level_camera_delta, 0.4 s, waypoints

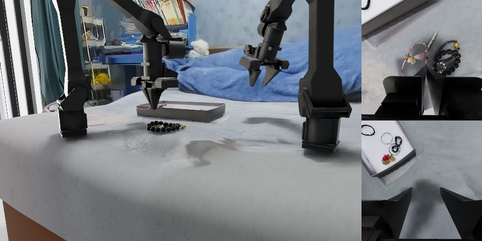R 279 45 929, -17 94 29, 87 0 50, 59. L -87 106 810, -1 100 1, 63 1 -78, 0. Camera 172, 0 19 98, 100 1 0

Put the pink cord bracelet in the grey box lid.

R500501500500500500501 L501476500499499500499
